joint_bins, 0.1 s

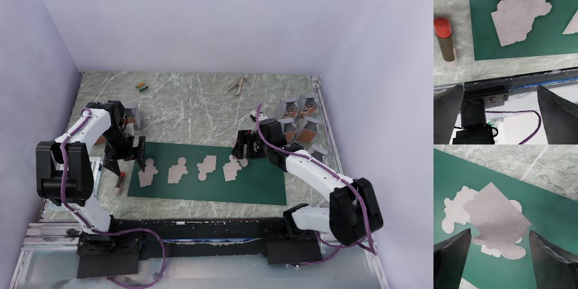R joints 20 71 36 -11 -10 19, 280 -158 97, 58 41 -70, 22 -91 -35, 68. L joints -6 99 70 -71 13 -6, 226 242 94, -19 -20 -96, 4 -98 20, 87. Camera -160 24 952, 48 -9 -87, -8 -100 6

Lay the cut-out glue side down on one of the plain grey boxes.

128 135 119 165 115 126 166 125 142 145 120 147 116 255
